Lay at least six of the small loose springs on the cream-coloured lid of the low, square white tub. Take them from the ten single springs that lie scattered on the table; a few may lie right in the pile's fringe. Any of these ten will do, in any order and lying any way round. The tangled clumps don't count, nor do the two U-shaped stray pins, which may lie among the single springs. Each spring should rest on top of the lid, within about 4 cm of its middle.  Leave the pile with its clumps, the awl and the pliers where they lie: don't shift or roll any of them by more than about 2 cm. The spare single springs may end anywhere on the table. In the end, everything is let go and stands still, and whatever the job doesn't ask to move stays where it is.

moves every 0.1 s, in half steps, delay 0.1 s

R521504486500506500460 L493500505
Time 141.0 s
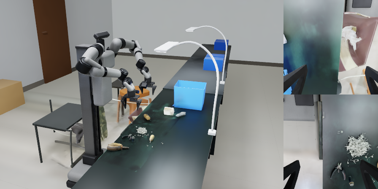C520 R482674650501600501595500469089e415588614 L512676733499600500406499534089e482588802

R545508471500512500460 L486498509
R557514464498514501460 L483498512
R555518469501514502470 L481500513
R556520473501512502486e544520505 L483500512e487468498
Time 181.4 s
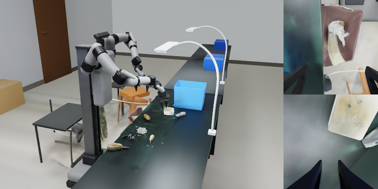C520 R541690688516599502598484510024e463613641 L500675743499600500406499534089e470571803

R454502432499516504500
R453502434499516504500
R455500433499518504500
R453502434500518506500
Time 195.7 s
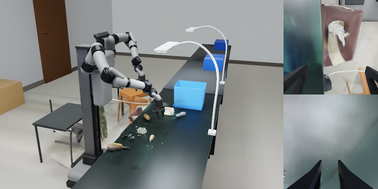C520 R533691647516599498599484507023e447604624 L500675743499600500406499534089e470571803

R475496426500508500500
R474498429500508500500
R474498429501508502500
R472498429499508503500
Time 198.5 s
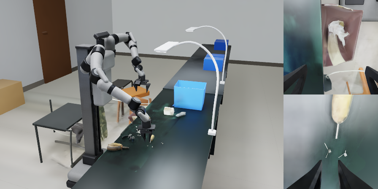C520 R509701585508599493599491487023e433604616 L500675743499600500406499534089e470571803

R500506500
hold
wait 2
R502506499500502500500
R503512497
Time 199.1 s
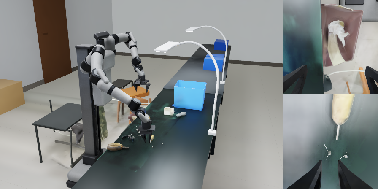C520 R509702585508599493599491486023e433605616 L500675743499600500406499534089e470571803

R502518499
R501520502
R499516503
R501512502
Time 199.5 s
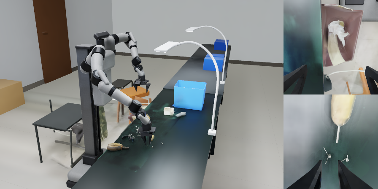C520 R509705585507599493599492486023e434607617 L500675743499600500406499534089e470571803

R502510499
R503510501
R501512502
R501512502
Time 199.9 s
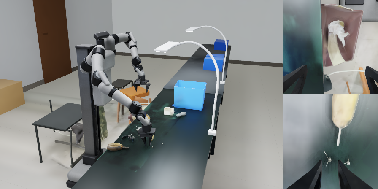C520 R509707585507599492599491486023e435609617 L500675743499600500406499534089e470571803

R501508502501498502477
R501504502503498501477
R501500502500500500491
R498500501500500500495
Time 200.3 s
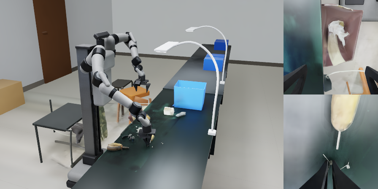C520 R510707585508599493599491487006e436610618 L500675743499600500406499534089e470571803

R496500499501500502495
R497500499501502502495
hold
hold
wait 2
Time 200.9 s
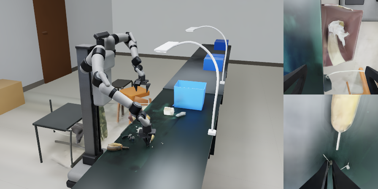C520 R510707585507599493599492487006e436609617 L500675743499600500406499534089e470571803

hold
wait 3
R500478500
R500454500
R508434510499496496495
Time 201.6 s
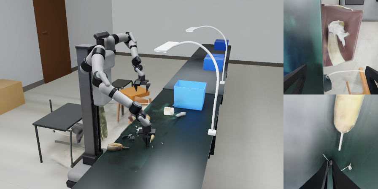C520 R509705586506600494599493487006e435607617 L500675743499600500406499534089e470571803

R512426510498496494495
R517440530501496496495
R521456546501496497495
R524474561501494497495
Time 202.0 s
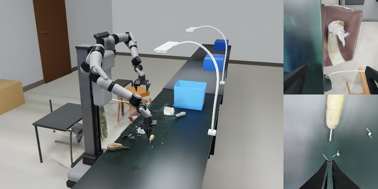C520 R512693591509599494599490490006e431600615 L500675743499600500406499534089e470571803

R526482567501494497495
R526490565501494497495
R529494568501494497495
R530496572503492497495
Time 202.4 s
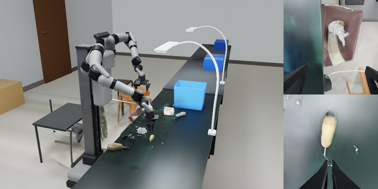C520 R516691603510599493599489493006e432599616 L500675743499600500406499534089e470571803

R532498578503492497495
R530498572501494496495
R530498572501492496495
R533496573503492497495
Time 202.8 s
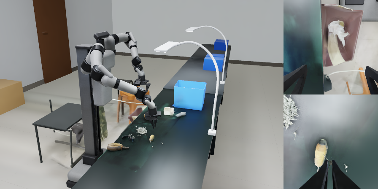C520 R522691617512599496599488497006e435600617 L500675743499600500406499534089e470571803

R534494571501492496495
R530496572501492496495
R529498575501492496495
R530498572501492496495
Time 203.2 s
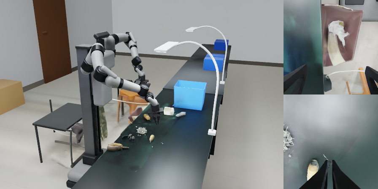C520 R527691630514599497599486500006e440602620 L500675743499600500406499534089e470571803

R531496574501492497495
R531496574499492498495
R531496574499492496495
R529496575501490496495
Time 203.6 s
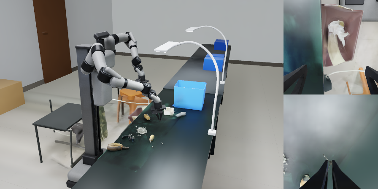C520 R533691643516599497599484504006e445605623 L500675743499600500406499534089e470571803

R529496575501490496495
R528498573501492497495
R528498573501492497495
R529500568501494496495
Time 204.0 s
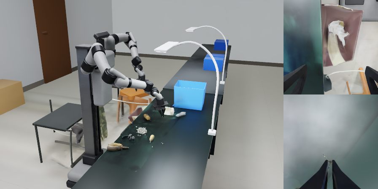C520 R539690657518598500598482510006e452607628 L500675743499600500406499534089e470571803

R527500569501494497495
R526500571501494497495
R526502571499494498495
R526502571499492498495
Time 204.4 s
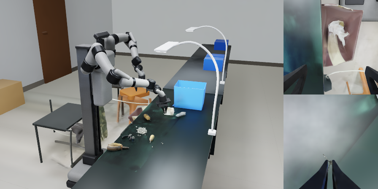C520 R544690670520598500597480513006e458610634 L500675743499600500406499534089e470571803

R527502573501492497495
R526500571501494497495
R524502572501494497495
R527500573501492496495
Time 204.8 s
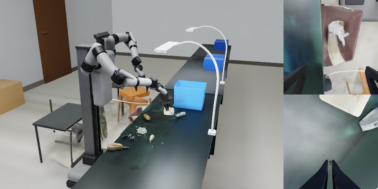C520 R550690683521598501596479517006e464613642 L500675743499600500406499534089e470571803

R527500573501492496495
R527498573501494497495
R525498574501494497495
R516498550501494497495
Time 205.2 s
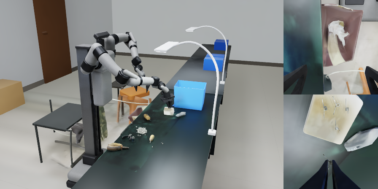C520 R555691696523597502595477521006e469615651 L500675743499600500406499534089e470571803

R514498544501494497495
R517502541
R514504538502496499495
R509506543504492499495
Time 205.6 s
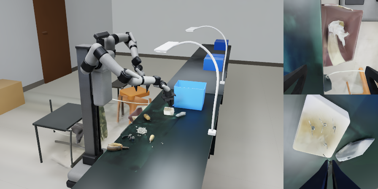C520 R557691703523597503595477522006e472616657 L500675743499600500406499534089e470571803

R510512528501494497495
R507518519
R507510519503496497495
R506506517502496495495
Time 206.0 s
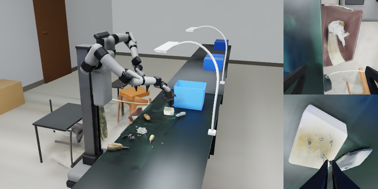C520 R558694706523597503594477524006e473617661 L500675743499600500406499534089e470571803

R505506509
R504510505
R504510505
R503510508
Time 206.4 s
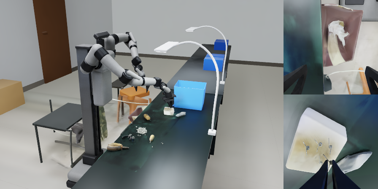C520 R558696706524597503594476524006e473618662 L500675743499600500406499534089e470571803

R503508509
R505504509
R505500509
R503498509
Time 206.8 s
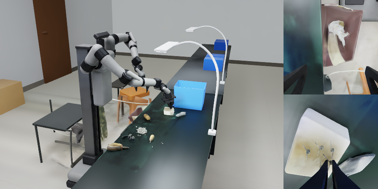C520 R558698707524597503594476524006e473619662 L500675743499600500406499534089e470571803

R505496507
R505496507
R502498506
R501498504
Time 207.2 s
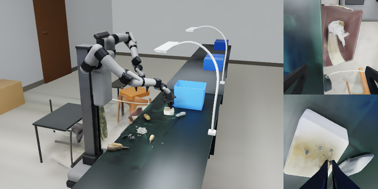C520 R559697707525597503594475525006e473619663 L500675743499600500406499534089e470571803

hold
hold
R501498502500500500514
R501500502500500500509
R501500502500500500506
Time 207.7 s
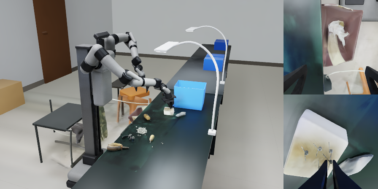C520 R559697707525597504594475525015e473619663 L500675743499600500406499534089e470571803

hold
hold
hold
R498478494
R497454492501502502500
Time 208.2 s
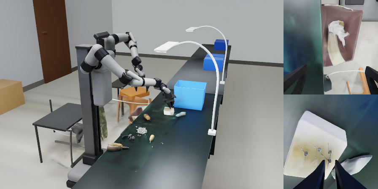C520 R559696709526597505593474526014e473618661 L500675743499600500406499534089e470571803

R489458464499508503500
R481480430499514503500
R474502410498516505510
R469510409498516507510
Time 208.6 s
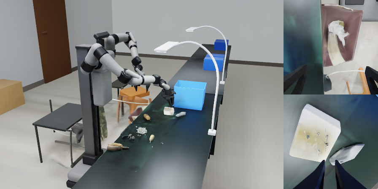C520 R557689700526596504594474520018e470616654 L500675743499600500406499534089e470571803

R470506417498516507506
R476500422499516504500
R474502422499514503500
R471504421499514504500
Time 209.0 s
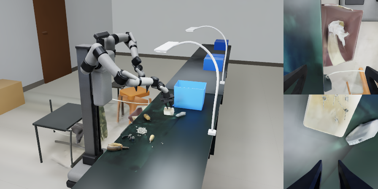C520 R551690686523597502596476512023e465615644 L500675743499600500406499534089e470571803

R474502418499516503500
R475500420499516503500
R476498422499516503500
R478498421499516503500
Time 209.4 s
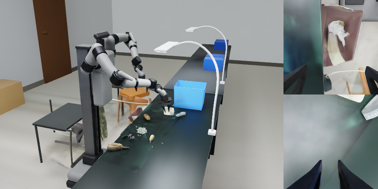C520 R546691672522598500598478504023e459613636 L500675743499600500406499534089e470571803

R476498422501516502500
R474498422501516502500
R474500422499516504500
R474502422499514504500
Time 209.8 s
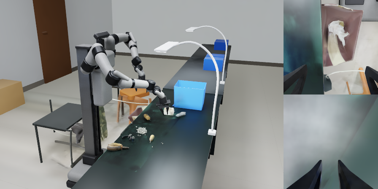C520 R542691658520598498598479495023e454611630 L500675743499600500406499534089e470571803

R473500425501514504500
R473500427501514502500
R474500429501514502500
R470502430501514504500
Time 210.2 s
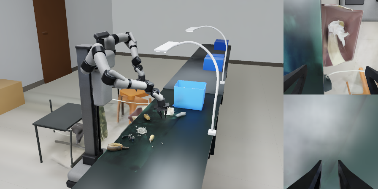C520 R538690643519598495597480486023e448608625 L500675743499600500406499534089e470571803

R470502430501514504500
R472502429501512504500
R472504429501512504500
R472504427501514504500
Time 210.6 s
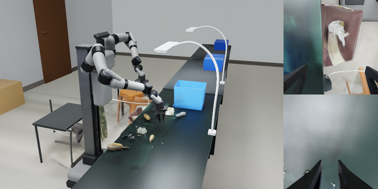C520 R534690630517598495596482479023e443606621 L500675743499600500406499534089e470571803

R468504424501516504500
R469504426501514502500
R471504425501514502500
R470504424501516504500
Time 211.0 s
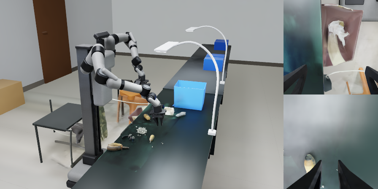C520 R529690616516598493594483471023e439605619 L500675743499600500406499534089e470571803

R469502426501516504500
R468502429501514504500
R468504429501514504500
R468504429501514504500
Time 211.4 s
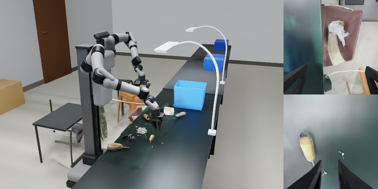C520 R525690602515599491591483463023e436604617 L500675743499600500406499534089e470571803

R468506429504514505500
R467508431504514505500
R467516438502514506500
R472522451502512506500
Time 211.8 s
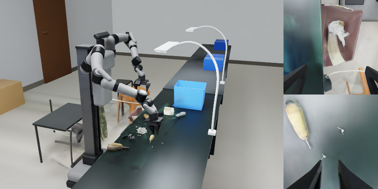C520 R520691587513599491588484455023e435605616 L500675743499600500406499534089e470571803

R480520467503508503500
R488524485503506503500
R495528493501506504500
R495528498501506504500
